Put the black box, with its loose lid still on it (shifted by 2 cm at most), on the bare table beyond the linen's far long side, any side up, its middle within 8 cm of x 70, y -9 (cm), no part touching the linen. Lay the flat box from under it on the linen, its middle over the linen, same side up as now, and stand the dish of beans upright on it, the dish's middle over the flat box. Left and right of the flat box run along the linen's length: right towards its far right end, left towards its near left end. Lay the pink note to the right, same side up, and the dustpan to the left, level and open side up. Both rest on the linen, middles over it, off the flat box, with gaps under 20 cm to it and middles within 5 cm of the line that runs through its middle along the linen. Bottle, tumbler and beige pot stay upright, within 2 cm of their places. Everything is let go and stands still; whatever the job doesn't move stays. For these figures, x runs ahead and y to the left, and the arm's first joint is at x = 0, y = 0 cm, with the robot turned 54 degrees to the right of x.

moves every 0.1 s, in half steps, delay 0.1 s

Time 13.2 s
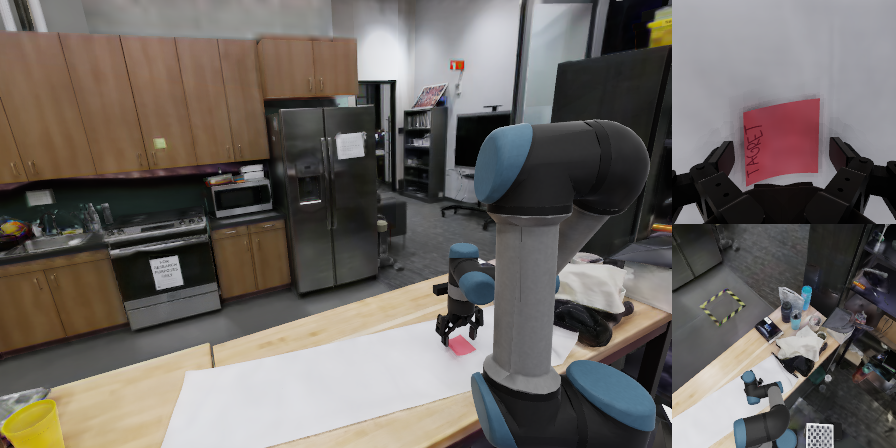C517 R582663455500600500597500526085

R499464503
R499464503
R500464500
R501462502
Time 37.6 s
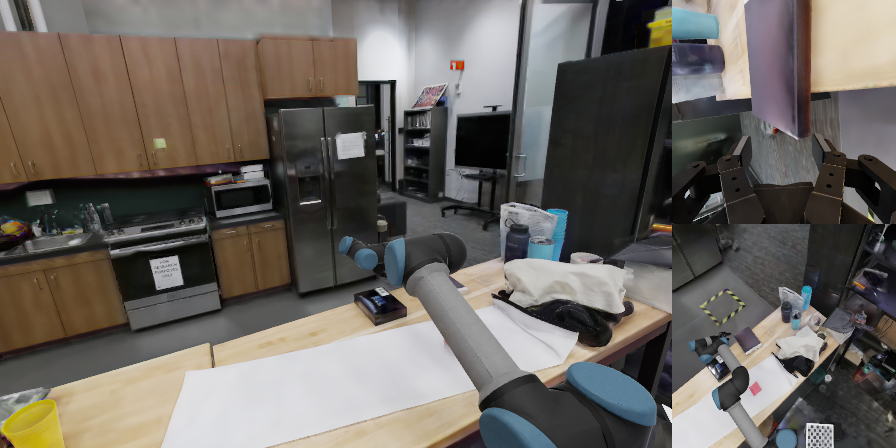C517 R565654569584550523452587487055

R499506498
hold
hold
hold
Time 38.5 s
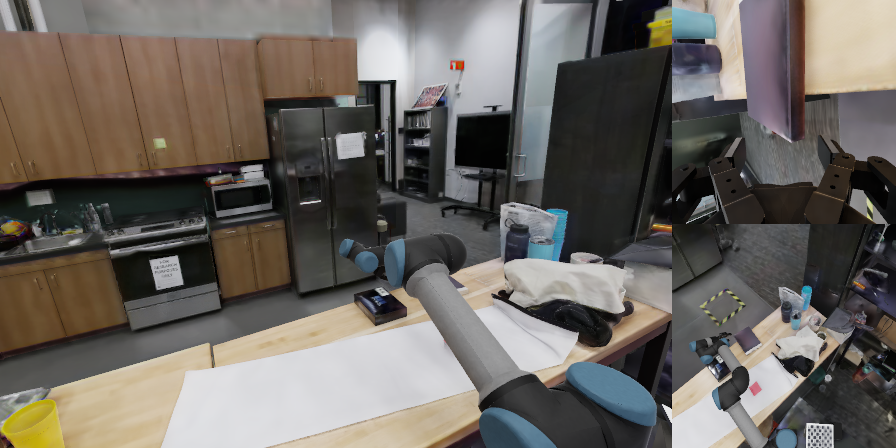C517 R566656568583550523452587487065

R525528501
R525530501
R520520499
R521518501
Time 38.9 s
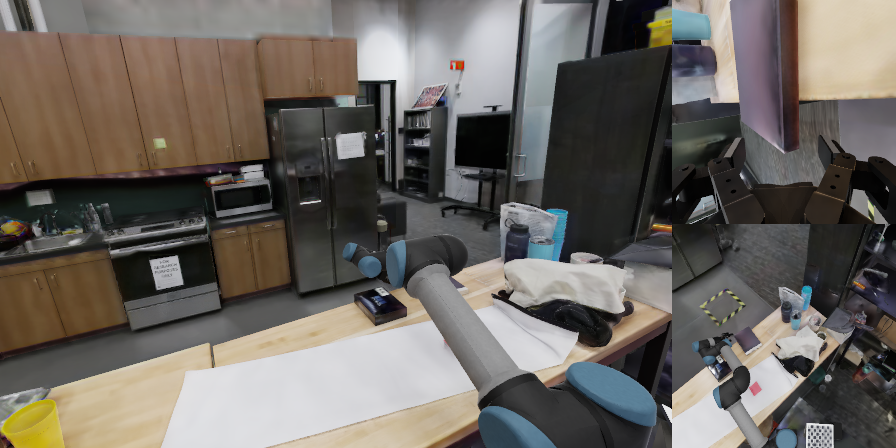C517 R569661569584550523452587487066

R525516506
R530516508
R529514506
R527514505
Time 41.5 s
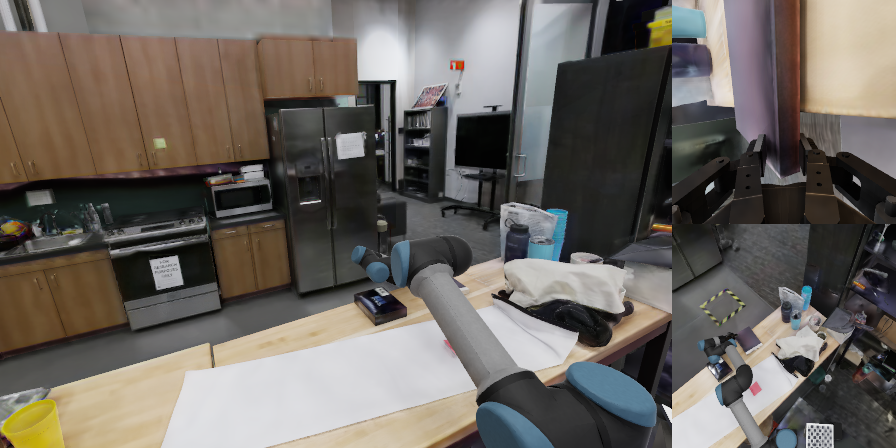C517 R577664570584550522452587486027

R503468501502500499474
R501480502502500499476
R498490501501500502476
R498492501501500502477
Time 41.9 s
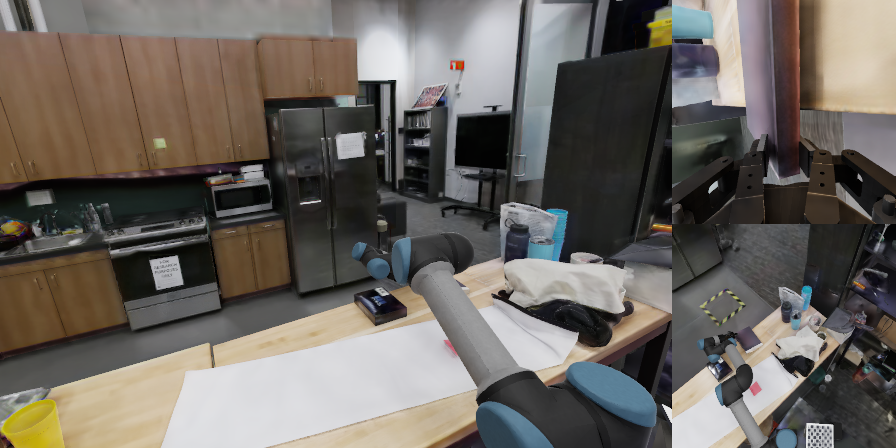C517 R578661571584550522452587486023

R498492501
R498492501
R497494499
R497494499
R497494499
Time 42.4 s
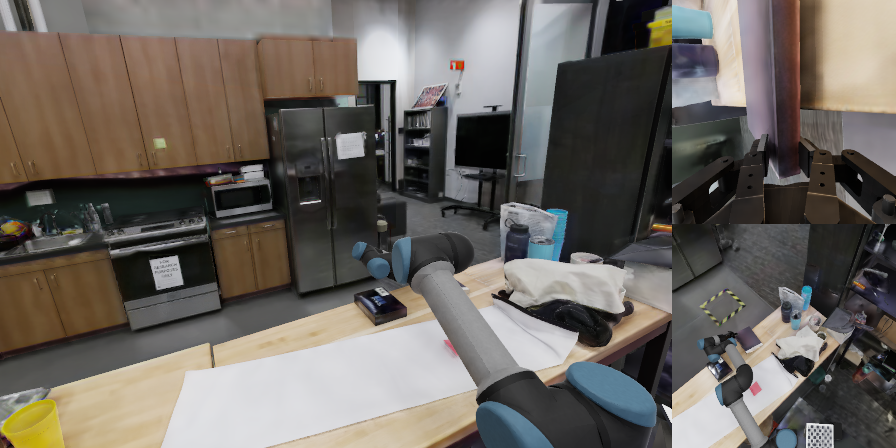C517 R578661571584550522452587487022

R498496501
R498496501
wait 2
R504446503
R517334498
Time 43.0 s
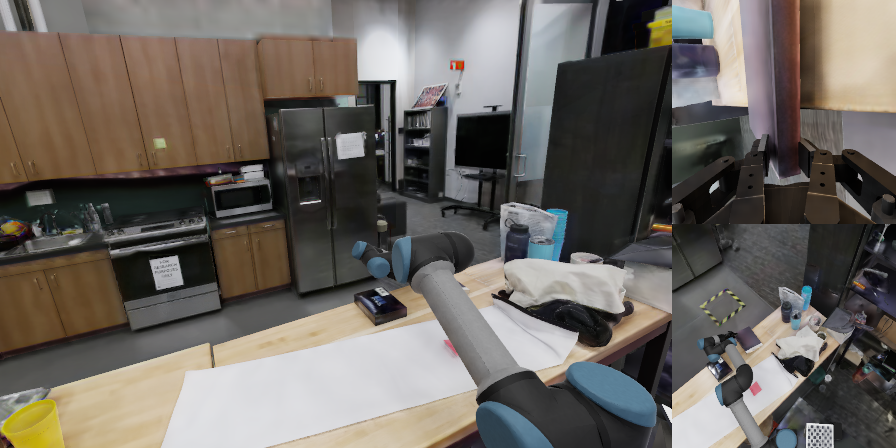C517 R578659571584550522452587487021

R532232489
R530294488
R524356486
R512446492
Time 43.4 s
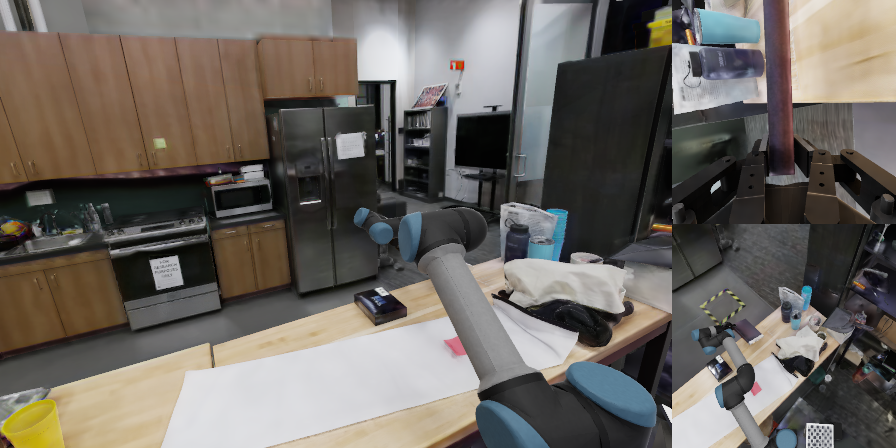C517 R582625569583551523451586487020

R511458495
R506496499
R505496502
R505496502
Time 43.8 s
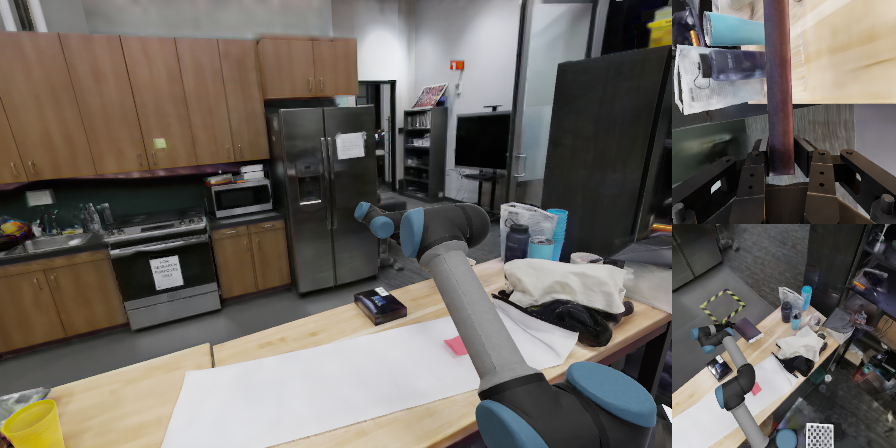C517 R582619568583551523451586486020

R505494502
R504498500
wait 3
R491500495
R462510476499500503490
R421522447500500504490
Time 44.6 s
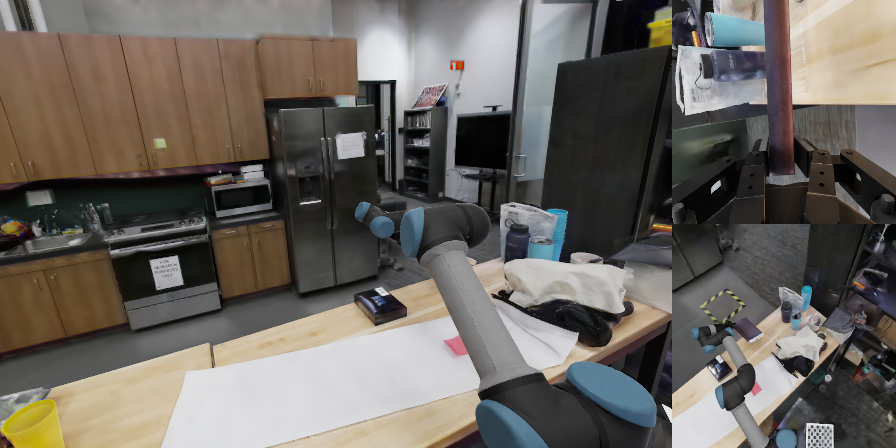C517 R582619568583550522452586487020

R382532413499500507490
R356540381500500509490
R342544348498500510490
R341548317497502508490
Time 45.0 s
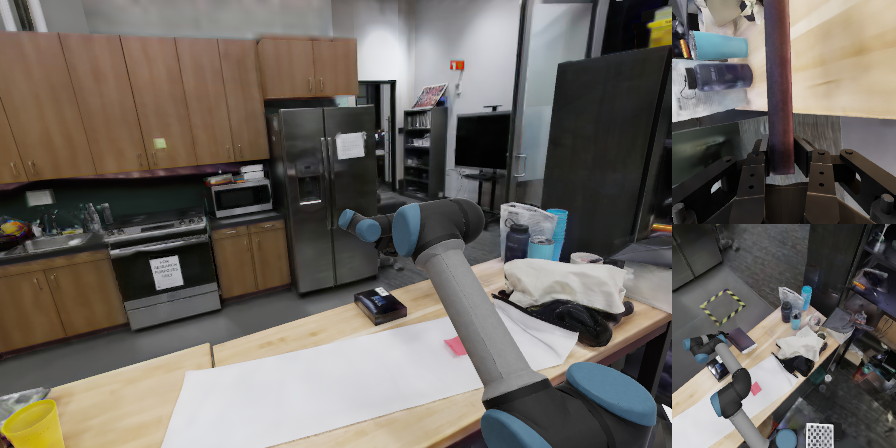C517 R562626551581554522448584486019

R348546291497504504490
R365542272
R390536262499506498490
R416528263500506496490
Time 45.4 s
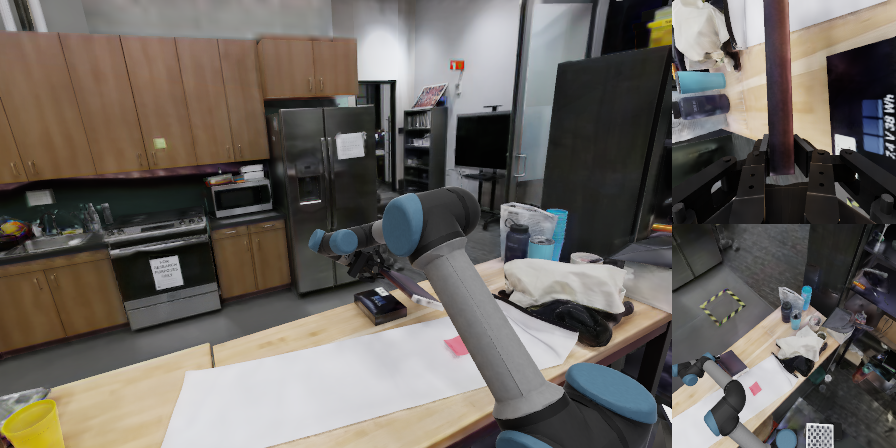C517 R536634514581556519446583486019

R442520275502508495490
R463514296503506492490
R482508329503504492490
R492504368503502492490
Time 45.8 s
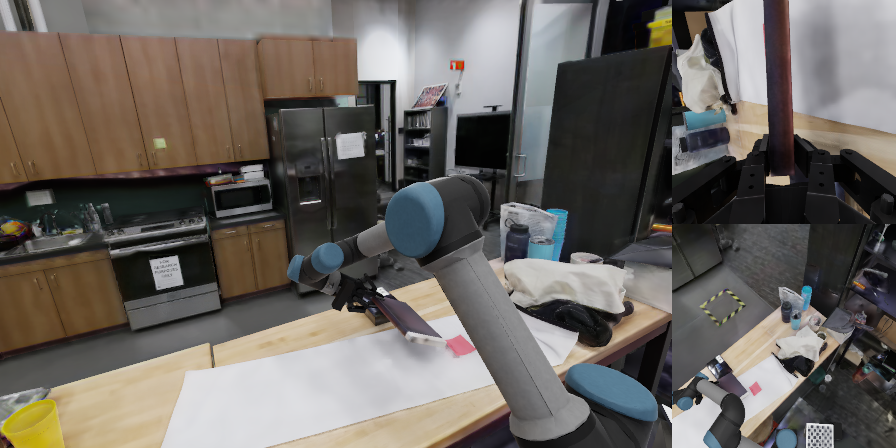C517 R526638475584552516449585489020

R498502419
R499500461
R498500487
R497500495
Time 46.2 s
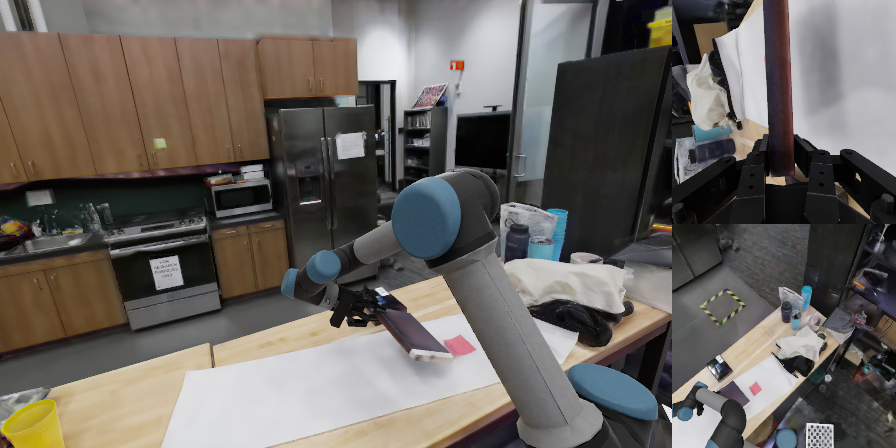C517 R526638461585550516451587490020

R497500495
R497500495
hold
hold
hold
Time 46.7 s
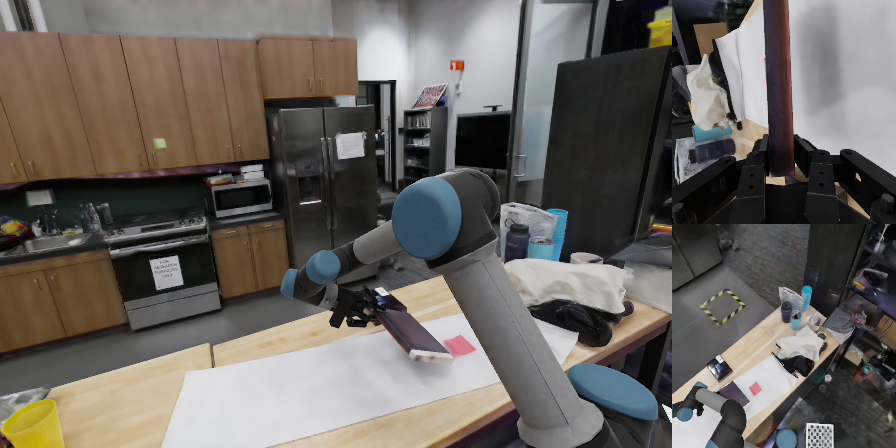C517 R525638461585550516451587490020

hold
R500512500
R500524500
R500534500
R500528500
R500524500
R500524500
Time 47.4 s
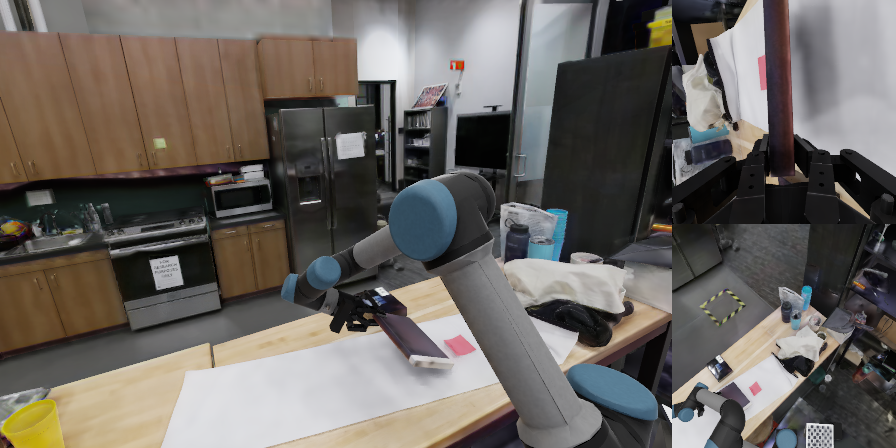C517 R525642461585550516451586490020

R500528500
R498528501
R495530503
R492534502
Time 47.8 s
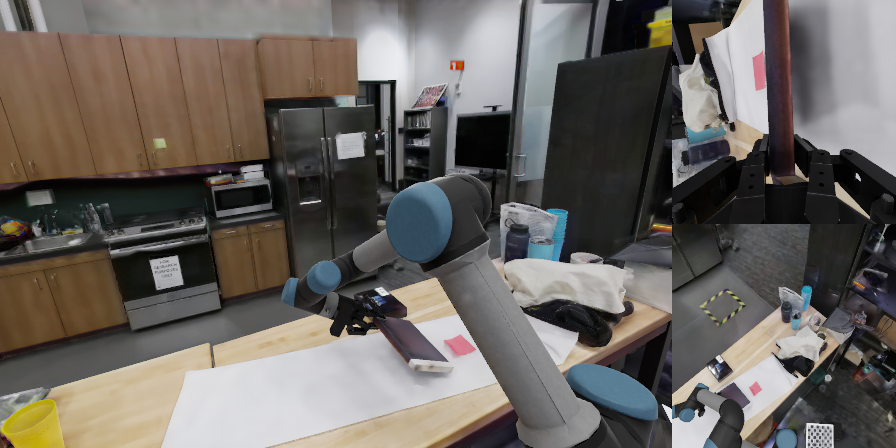C517 R525645461585550516451586490019

R490538503
R488538503
R491530504
R491530504
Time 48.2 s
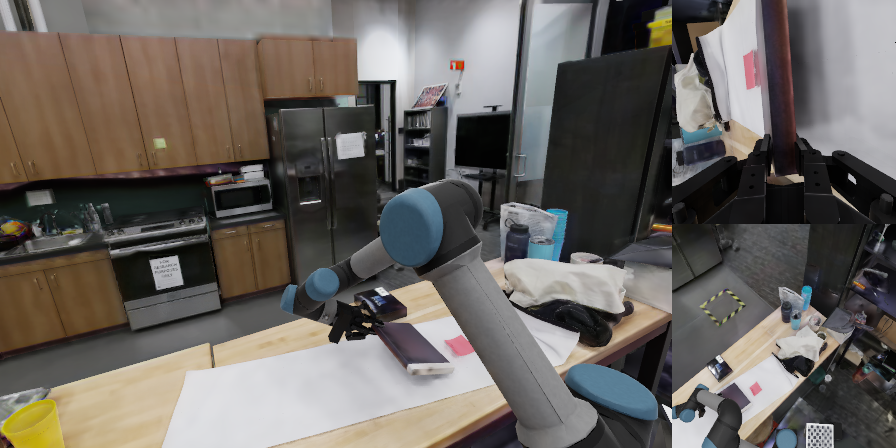C517 R524651461585550516451587490018

R491534504
R490534503
R492528502
R494526501
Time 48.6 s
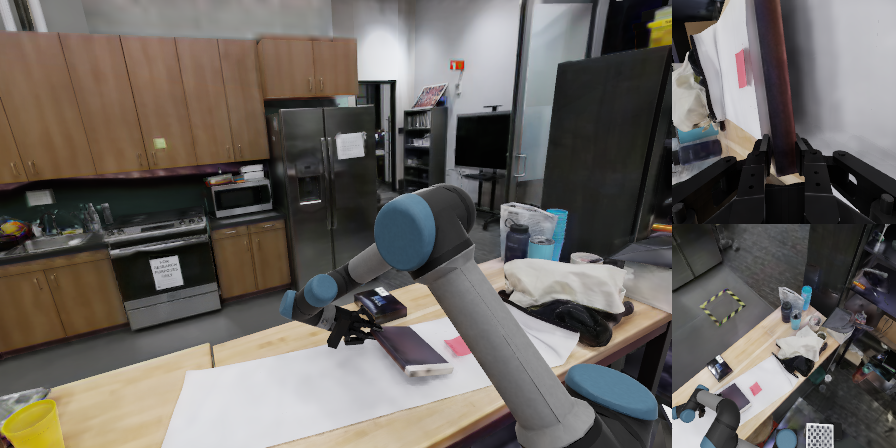C517 R523655462585550517451587490019

R494522501
R496516502
R498510501500502500522
R498510501500502500522
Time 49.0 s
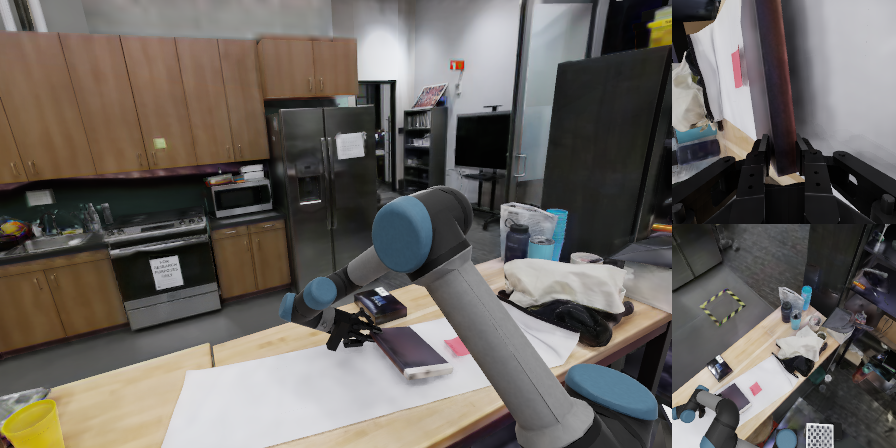C517 R522656462585550517451587490020

R498510501500502500522
R498510501500502500516
R499506503
R501502502
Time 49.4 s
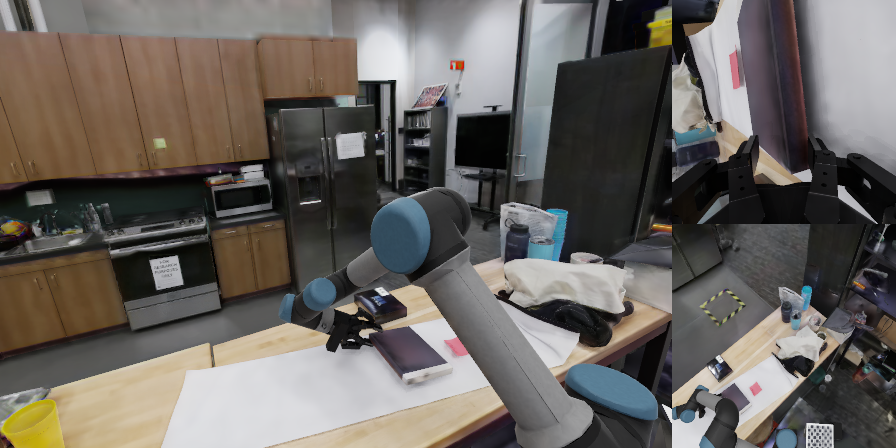C517 R522657461585550516451587491042

hold
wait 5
R496498500497500517500
R490498498495500531500
R488498497492498544508
